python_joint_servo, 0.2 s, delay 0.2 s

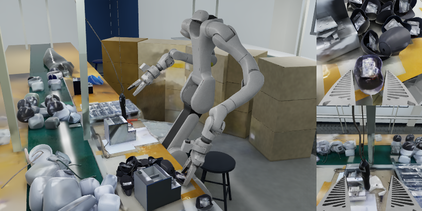R joints -134 -1 9 -159 3 -56 6, 382 -263 310, 79 1 -61, 2 -100 1, 119. L joints 119 35 -15 -97 -9 40 -35, 291 432 31, 37 -17 -92, -31 -95 5, 90. Camera 873 1625 916, -32 -88 -34, -94 34 0
right.servo_j([-2.346, -0.012, 0.155, -2.768, 0.052, -0.975, 0.113])
right.gripper.move(0.119)
left.servo_j([2.084, 0.605, -0.266, -1.698, -0.162, 0.694, -0.605])
left.gripper.move(0.090)

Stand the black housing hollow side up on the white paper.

left.servo_j([2.081, 0.603, -0.264, -1.690, -0.155, 0.689, -0.603])
